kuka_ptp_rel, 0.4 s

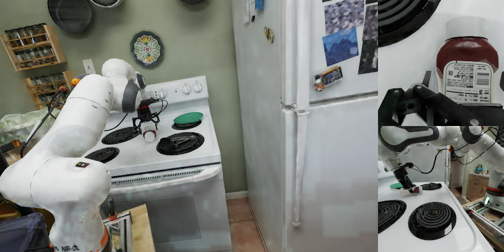R joints 57 53 26 -56 -26 83 -4, 624 -247 28, -39 1 -92, 10 99 -3, 87. Camera -451 -207 443, 90 -23 -37, -31 -94 -17

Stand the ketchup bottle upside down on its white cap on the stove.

PTP_REL {A1 0.12, A2 0.01, A3 -0.01, A4 0.13, A5 -0.13, A6 -0.09, A7 -0.04}
